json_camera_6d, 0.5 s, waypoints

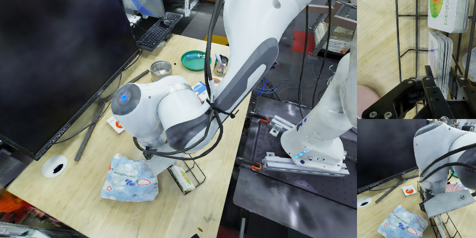R -39 117 638, 19 46 87, -81 57 -13, 23. Camera 684, 0 -58 -82
{"arm": {"position": [-0.039, 0.117, 0.638], "rotation": [0.556, 0.679, -0.480, -0.810, 0.572, -0.129], "gripper": 0.023}}

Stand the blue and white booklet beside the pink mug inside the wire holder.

{"arm": {"position": [-0.047, 0.083, 0.580], "rotation": [0.550, 0.682, -0.482, -0.815, 0.564, -0.134], "gripper": 0.025}}
